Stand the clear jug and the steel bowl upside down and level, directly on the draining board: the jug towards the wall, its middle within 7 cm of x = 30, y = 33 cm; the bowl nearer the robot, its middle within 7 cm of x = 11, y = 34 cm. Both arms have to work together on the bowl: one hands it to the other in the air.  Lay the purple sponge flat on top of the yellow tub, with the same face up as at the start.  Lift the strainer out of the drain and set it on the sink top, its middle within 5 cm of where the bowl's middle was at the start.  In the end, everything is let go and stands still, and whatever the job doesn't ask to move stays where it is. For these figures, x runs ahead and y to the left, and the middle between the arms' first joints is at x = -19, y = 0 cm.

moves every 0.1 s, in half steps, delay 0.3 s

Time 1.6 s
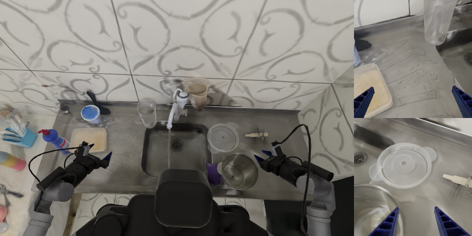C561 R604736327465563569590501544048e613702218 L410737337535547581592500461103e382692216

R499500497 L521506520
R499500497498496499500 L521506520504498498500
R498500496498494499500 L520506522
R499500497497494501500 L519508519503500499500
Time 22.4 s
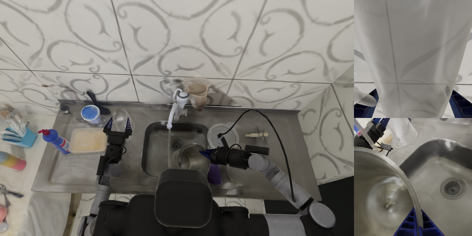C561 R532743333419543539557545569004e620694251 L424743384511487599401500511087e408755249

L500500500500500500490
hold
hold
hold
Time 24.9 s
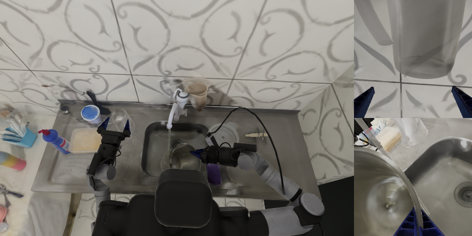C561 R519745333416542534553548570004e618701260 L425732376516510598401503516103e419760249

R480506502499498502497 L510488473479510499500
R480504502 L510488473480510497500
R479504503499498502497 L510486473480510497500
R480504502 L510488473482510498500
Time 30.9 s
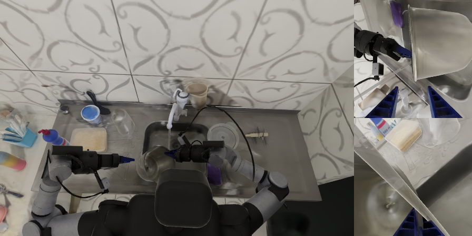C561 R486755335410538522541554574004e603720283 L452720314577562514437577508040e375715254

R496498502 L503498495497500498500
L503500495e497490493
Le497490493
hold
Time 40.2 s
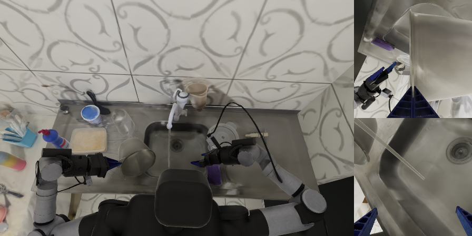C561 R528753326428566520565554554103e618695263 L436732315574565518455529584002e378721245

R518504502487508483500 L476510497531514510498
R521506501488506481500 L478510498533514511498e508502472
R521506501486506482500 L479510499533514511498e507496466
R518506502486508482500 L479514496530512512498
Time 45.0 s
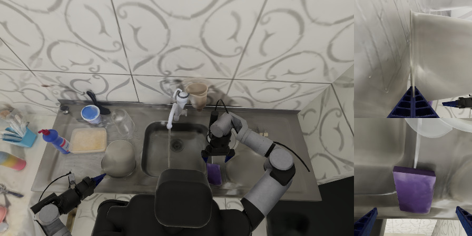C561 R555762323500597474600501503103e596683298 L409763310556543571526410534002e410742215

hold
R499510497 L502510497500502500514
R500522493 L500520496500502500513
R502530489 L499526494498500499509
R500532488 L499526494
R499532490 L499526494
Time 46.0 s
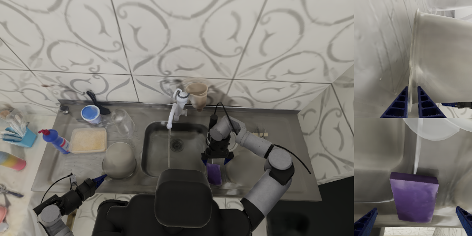C561 R555769321500597475600501502103e597685298 L409768310556542571526409533014e411744215

R498530487 L499526494
R498530487 L497526493
R497530489 L499526494
R499526490 L499526494
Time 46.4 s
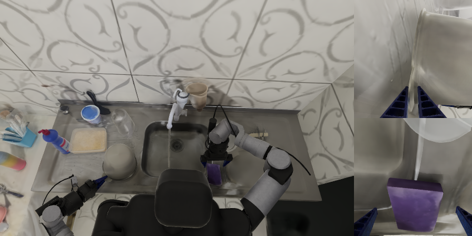C561 R555775320500597475600501502103e597687298 L408773309556542571526409533014e411743214

R499524490 L500524496e495494497
R500514493498498499460 L494516487e491488492
R499506494498498499460 L486508477
R498502499498500499465 L483504475
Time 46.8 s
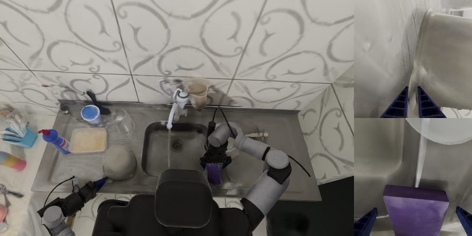C561 R555780318500597475600500502103e597690298 L408778308556542571526409533014e412744215

R500502500500500500484 L481502477
R498502499500500500492 L483502475
R498502499500500500494 L481502474
R492486497500504500494 L486486482504512512500
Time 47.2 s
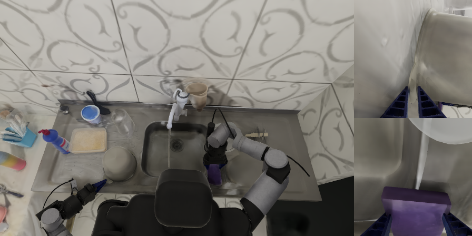C561 R555781318501597474600500503062e597690299 L406779305556542571526409533014e411742214

R486470496497508501494 L493470489508522521500
R478464498498516503504 L497460493509528527500e462468497
R474468500498524503500 L498462492509528527500e461462495
R471472498497526505500 L498464492507526526500
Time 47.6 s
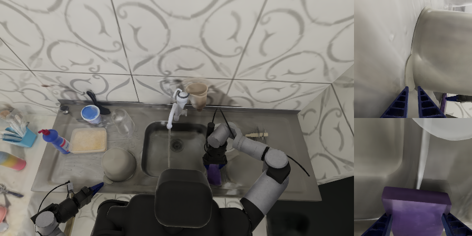C561 R554780317500596473600500501061e597690298 L403777302558543569532410529014e408740213

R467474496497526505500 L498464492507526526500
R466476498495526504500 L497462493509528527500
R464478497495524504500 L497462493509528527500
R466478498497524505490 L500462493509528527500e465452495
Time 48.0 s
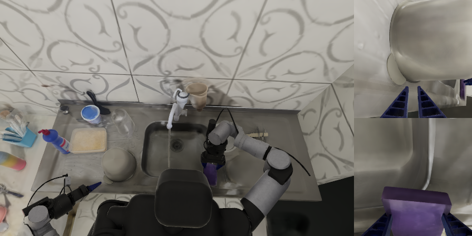C561 R548774316493596471599502484061e597688298 L402769301562549561553416515014e401734213

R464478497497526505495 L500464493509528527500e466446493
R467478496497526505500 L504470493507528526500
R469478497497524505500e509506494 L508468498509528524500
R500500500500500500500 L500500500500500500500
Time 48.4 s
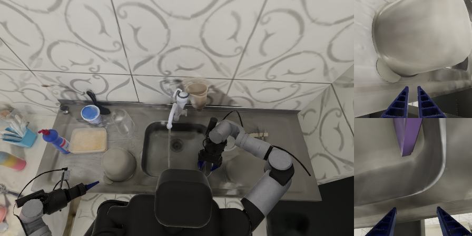C561 R541769315485594470594504465053e597687297 L402761300563556553569427496014e395728214

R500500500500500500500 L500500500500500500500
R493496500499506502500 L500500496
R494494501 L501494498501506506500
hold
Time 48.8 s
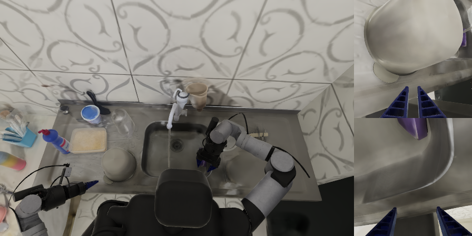C561 R538767315480593470590505456053e599687296 L403757300563560549574434486014e391723215

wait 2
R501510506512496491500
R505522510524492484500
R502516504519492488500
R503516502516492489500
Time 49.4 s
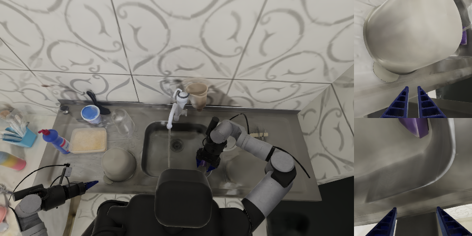C561 R537767315480594472589505455053e599687296 L403756300563561548575436484014e391723215

R506520509520492487500
R503520507519492488500
R501518506518492490500
R502516504518492490500
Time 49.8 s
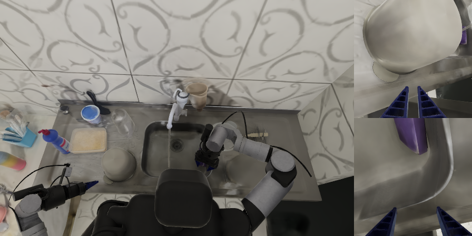C561 R538771317491599486592503460053e598685296 L403756300563561548575436484014e391723215

R501516503516494489500
R501514503514494490500
R501512503512494491500
R503510502511494493500
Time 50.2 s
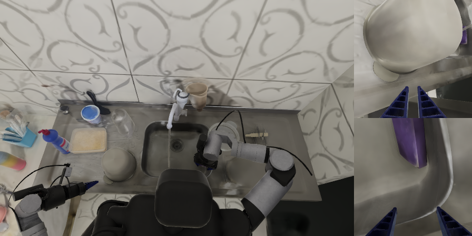C561 R539775319499600500593501464053e597685297 L403756300563561548575436484014e391723215

R502510501510494492500
R502510501509496494500e494514506
R501510503509496494500e497514505
R502510501509496494500
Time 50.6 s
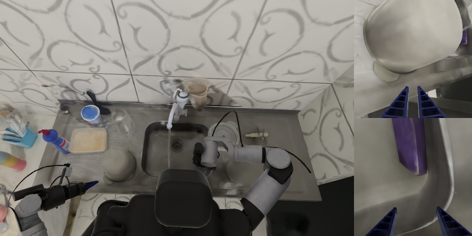C561 R540777320505599509595498468053e596685299 L403756300563561548575436484014e391723215

R500506500507498497500
R501506498505498496500
R502508501508496495500
R502510501509496494500
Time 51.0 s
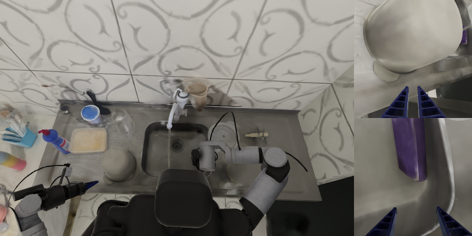C561 R540779321509598516595497470053e594687300 L403756300563561548575436484014e391723215

R502510501509496494500
R502510501509496494500
R502510501509496494500
R502510501508496495500
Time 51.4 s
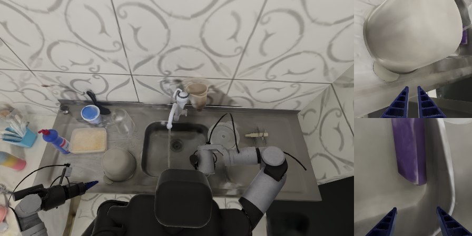C561 R540780322512597522596495471053e593688301 L403756300563561548575436484014e391723215

R501506498
R502504497
hold
hold
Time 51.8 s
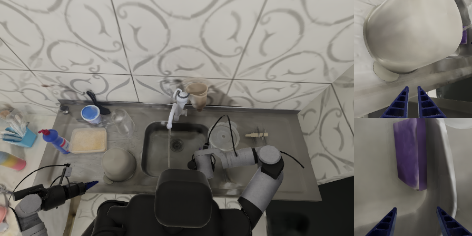C561 R541782322514595528596494473053e591690303 L403756300563561548575436484014e391723215

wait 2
R500504500
R501508503
R501510506
R501510506
R500508504
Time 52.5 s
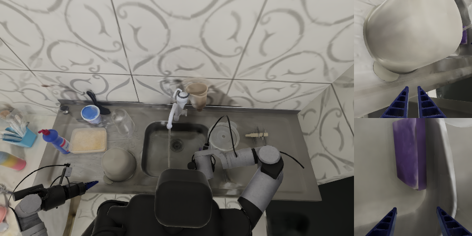C561 R541782322514595528596493474053e591690303 L403756300563561548575436484014e391723215

R500508504
R501508506
R502508504
R501508506
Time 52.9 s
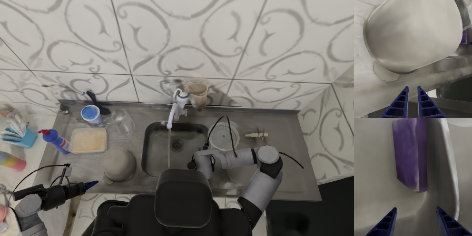C561 R541784323514595528596493473053e591691303 L403756300563561548575436484014e391723215

R501510506
R501510506
R501510506
R501508506
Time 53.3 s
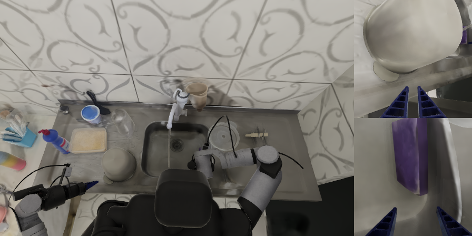C561 R541786324514595528596493473053e591692303 L403756300563561548575436484014e391723215

R501508503
R501508503
R501508506
R501508506
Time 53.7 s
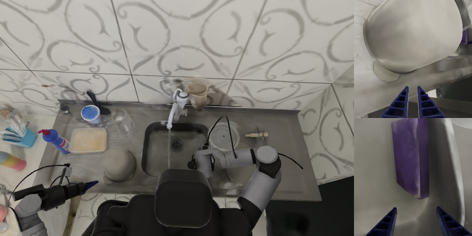C561 R541787324514595528596493473053e591693303 L403756300563561548575436484014e391723215

R501510506
R501510506
R501510506
R501508506
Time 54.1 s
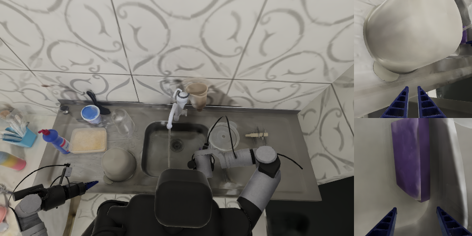C561 R541789325514595528596493473053e591694303 L403756300563561548575436484014e391723215

R502508504
R501508506
R500510504
R501510506
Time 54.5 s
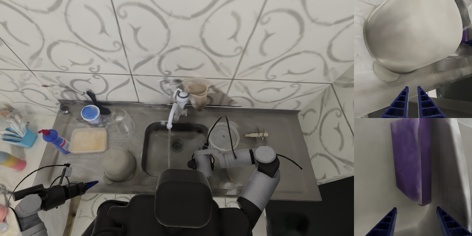C561 R542790326514595528596493473053e590695303 L403756300563561548575436484014e391723215

R501510506
R501508506
R502506504
R502508504
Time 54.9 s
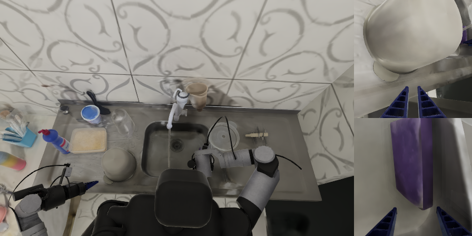C561 R542792326514595528596493473053e590696303 L403756300563561548575436484014e391723215

R501510506e501516498
R501510506
R501508506
R500508507
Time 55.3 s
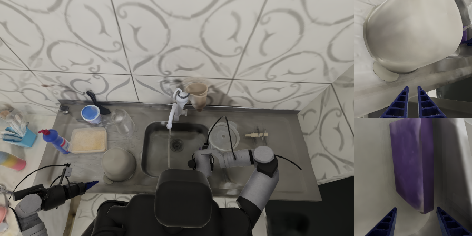C561 R542794327514595528596493473053e590697303 L403756300563561548575436484014e391723215

R501510506
R502508504
R497504505
R494504506
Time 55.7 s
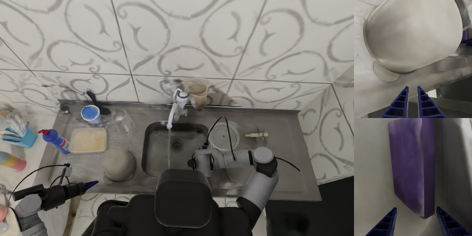C561 R542795328514595528596493473053e590699303 L403756300563561548575436484014e391723215

R493502507
R495502508
R495502508
R495500508
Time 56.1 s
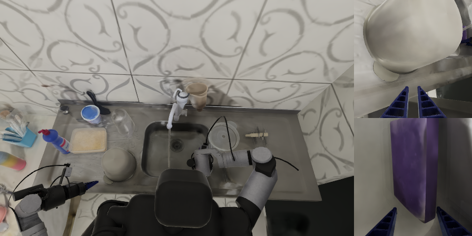C561 R541797328514595528596493473053e589700304 L403756300563561548575436484014e391723215

R495500511
R494500513
R494500513
R495498511
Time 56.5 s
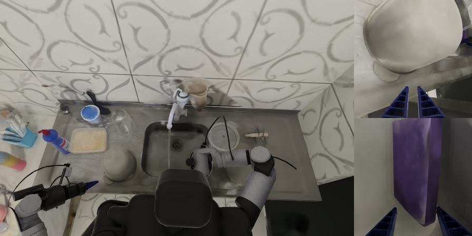C561 R540797329515595528596493473053e588700304 L403756300563561548575436484014e391723215

R497498512
R496500514
R494500513
R495498511
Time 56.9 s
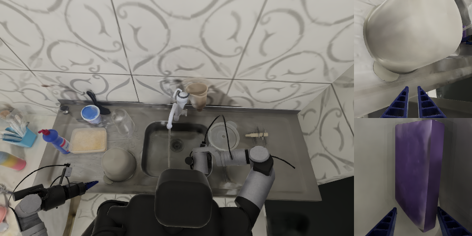C561 R540797331515595528596493473053e587700305 L403756300563561548575436484014e391723215

R495498511
R496500514
R496500514
R497500512
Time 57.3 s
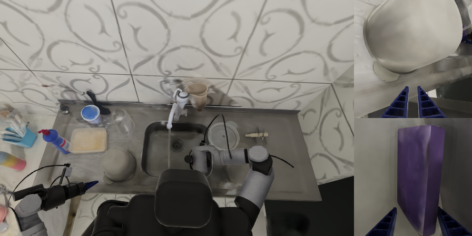C561 R539798333515595528596493473053e586701305 L403756300563561548575436484014e391723215

R495498511
R495498511
R496498510
R499498506
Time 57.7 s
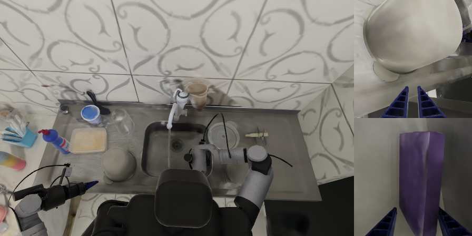C561 R539798335515595528596493473053e586701306 L403756300563561548575436484014e391723215

R498498503
R498498503
hold
hold
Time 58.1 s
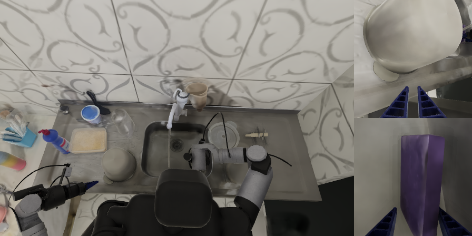C561 R538798336515595528596493473053e585701306 L403756300563561548575436484014e391723215

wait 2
R497502512502506504500
R492502524502510508500
R493502526503512511500
R500502526503508507500
R509504527
R509504527
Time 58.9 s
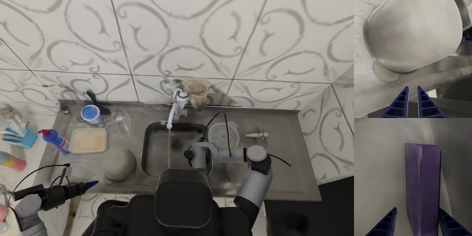C561 R537798339512595529595498469053e585701306 L403756300563561548575436484014e391723215

R507504526
R509504527
R508502529
R506502518500502500460
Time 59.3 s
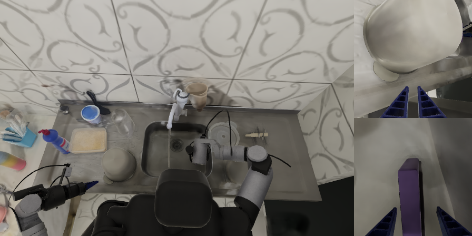C561 R538798344511595529594499467053e585701306 L403756300563561548575436484014e391723215

R501500506500502500460e502510497
R501500498499500502473e505510496
R501502498499500502491
hold
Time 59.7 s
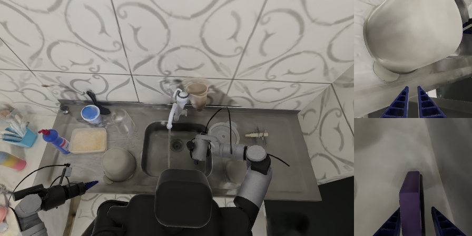C561 R539799349511595529594500467031e585702306 L403756300563561548575436484014e391723215

hold
hold
R494468491500500500506
R483436485
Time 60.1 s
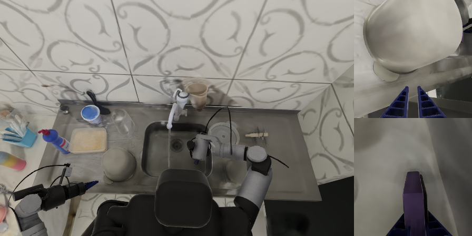C561 R539799349510595529594500467017e585702306 L403756300563561548575436484014e391723215

R472414488
R472414488
R474416489
R474416489e496476502
R485448493e499494502
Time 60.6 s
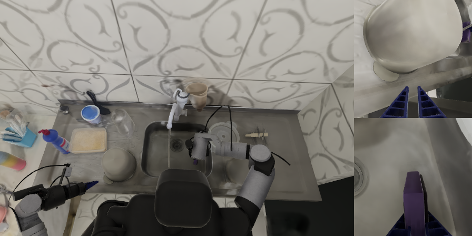C561 R536787345511595528594500466017e586697306 L403756300563561548575436484014e391723215

R491482499
hold
hold
hold
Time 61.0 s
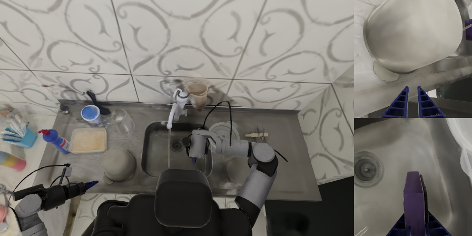C561 R532774344510595529594500467017e585692307 L403756300563561548575436484014e391723215

R490494496498502503500 L504496500497500501540
R479490492499502506500 L509490501496500500540
R475486491497504508500 L512486500496500502540
R473484490496502510500 L512484500496500502540e491468492
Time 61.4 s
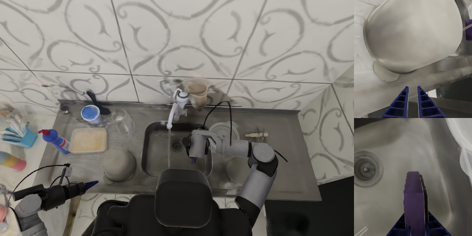C561 R532774343510595529594500466017e585692307 L403756300563561548575436484021e391723215

R474484493499502509500 L512484500496500502535e488464493
R474484493499502509500 L510488499494500501519
R473484490497502508500 L512486500496502500506
R472484492497502508500 L512484503497502501500
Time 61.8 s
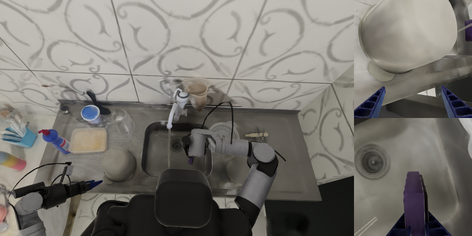C561 R527771341505596526593505464017e585692307 L405753300562563546576436486081e389719214

R483490497499502506500 L507490500
R483490497499502506500 L507490500497500501500
R478488493497502508500 L509488501e492478497
R474486493499502509500 L512486503496500502500e491474499
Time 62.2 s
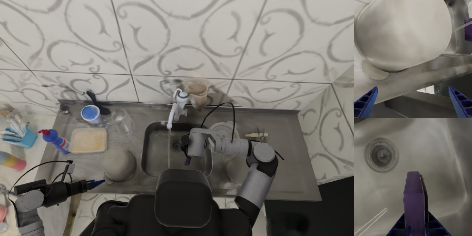C561 R522769339501597524592509462016e584691307 L407751300562565544576436487094e388716214

R474484493499504509500 L512486500493500503500
R473484490496502510500 L512484500
R472484492496502510500e496510502 L512486500497502501500
R472484492497502508500e496512502 L512486500496500502500
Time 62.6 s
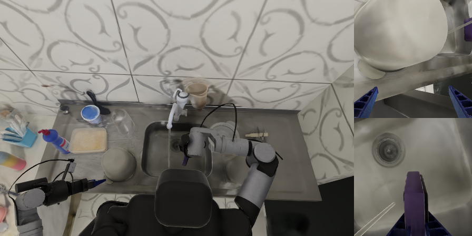C561 R518767338496597523591513460016e584691307 L409749300561567542576436489094e387712214

R473488490497502508500 L512484500494500501500
R484492495499502506500 L507490500
R485492493499502506500 L506490501
R478488491497502508500 L510488499497500501500
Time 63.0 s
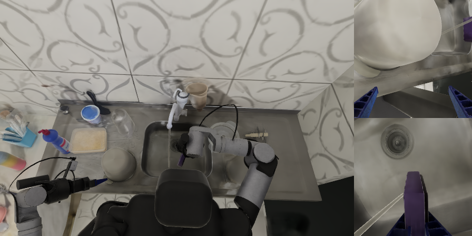C561 R513764336491597521589518458016e583692308 L411746300561569539577437491094e385710215

R473486490497502508500 L512486500496502502500
R473486490496502510500 L512486500496502502500
R473484490498502511500 L513484501494500501500
R475484491499504509500 L512484500
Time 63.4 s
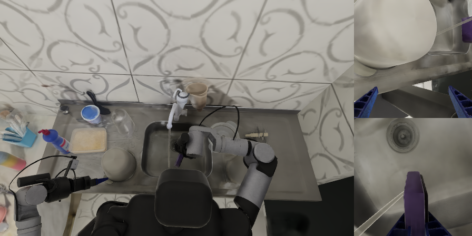C561 R509762334486597519587521456016e583692308 L413744300561570538577437492094e384708216

R474486489497502508500 L512486500497502501500
R473486490496502510500 L512486500496502502500
R482490496499502506500 L507490500
R484490495499502506500 L507490500497500501500
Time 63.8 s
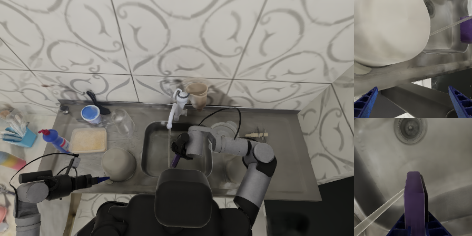C561 R504759332481597518585526453016e582692308 L415741300560572535578438494094e383705217

R478488491497502508500 L510488499496500500500
R473486490497502508500 L512486500494500501500
R474486489497502508500 L512486500
R473484490499502509500 L512486500497502501500
